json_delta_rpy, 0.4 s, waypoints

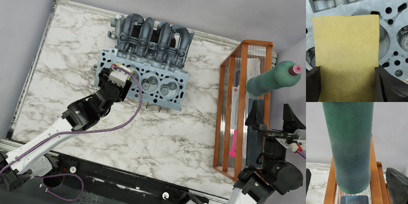R 413 -413 412, 98 15 14, 15 -99 -2, 87. L 410 86 231, 83 -10 -55, -22 -97 -15, 57. Camera 249 -94 1072, 13 4 -99, 25 -97 0

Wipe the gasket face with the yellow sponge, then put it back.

{"left": {"position": {"x": 8.0, "y": -71.8, "z": 16.5}, "rotation": {"roll": 3.1, "pitch": -2.9, "yaw": -8.9}, "grip": 0.60}}
